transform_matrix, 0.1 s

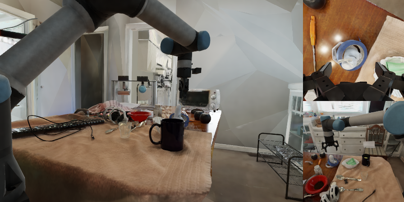R 776 22 151, 0 0 -100, -76 -65 0, 85. Camera -11 -417 205, 76 64 -9, 64 -77 3
matrix: 0.645 -0.764 -0.005 0.776 -0.764 -0.645 0.001 0.022 -0.004 0.003 -1.000 0.151; gripper: 0.085

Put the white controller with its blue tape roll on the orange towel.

matrix: 0.637 -0.771 -0.010 0.785 -0.771 -0.637 -0.001 0.029 -0.005 0.009 -1.000 0.135
